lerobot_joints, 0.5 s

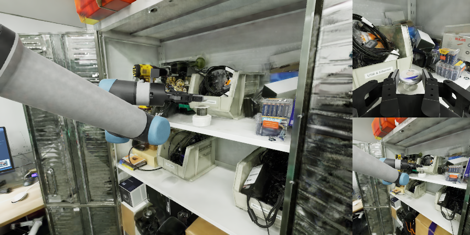R joints -176 -56 86 -200 -137 8, 759 0 412, 71 -69 -12, -70 -72 -1, 38. Camera 254 -301 473, 77 60 -21, 60 -80 -3
{"j1.pos": -176.4, "j2.pos": -56.4, "j3.pos": 86.5, "j4.pos": -200.0, "j5.pos": -137.2, "j6.pos": 7.6, "grip.pos": 45}

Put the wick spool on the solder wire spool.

{"j1.pos": -176.4, "j2.pos": -55.5, "j3.pos": 87.1, "j4.pos": -201.4, "j5.pos": -137.2, "j6.pos": 7.6, "grip.pos": 0}
